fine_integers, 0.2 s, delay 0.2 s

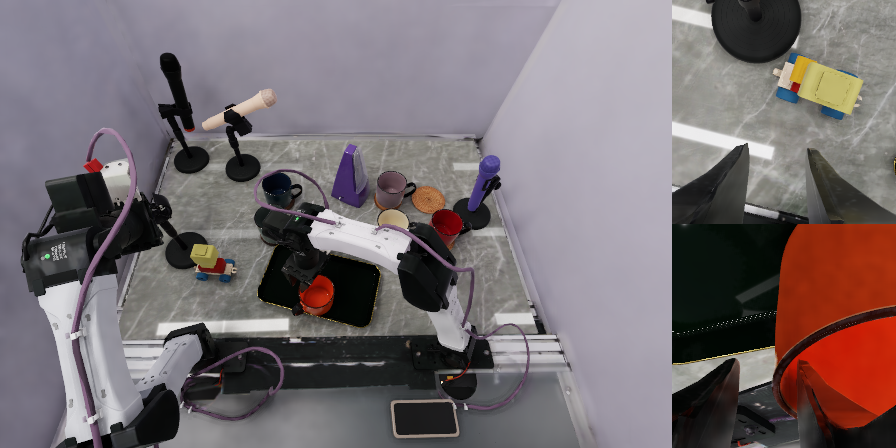R 165 74 87, 0 0 -100, -56 -83 0, 30. L 191 359 300, 67 17 -72, 25 -97 1, 30. Camera -124 7 858, 51 -3 -86, -2 -100 2
16477,7381,8695,-29992,9194,27,3033,19062,35911,30011,-28104,-3625,-11333,2951

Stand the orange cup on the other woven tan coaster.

16274,6892,7235,-30111,9219,111,3038,19066,35912,30016,-28102,-3623,-11338,3000
